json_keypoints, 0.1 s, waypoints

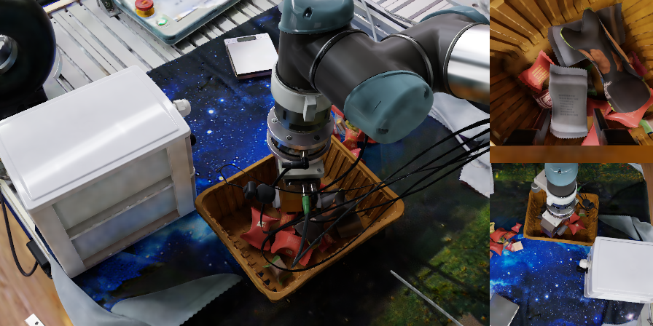R 419 49 41, 0 -1 -100, -78 63 0, 50. Camera 123 411 724, 46 -40 -79, -65 -76 1
{"arm": {"points": [419.5, 49.6, 160.6, 446.5, 26.3, 40.7, 391.9, 70.8, 40.5]}}

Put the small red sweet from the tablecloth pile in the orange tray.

{"arm": {"points": [419.4, 45.6, 188.9, 446.5, 22.1, 69.1, 391.7, 66.7, 68.8]}}
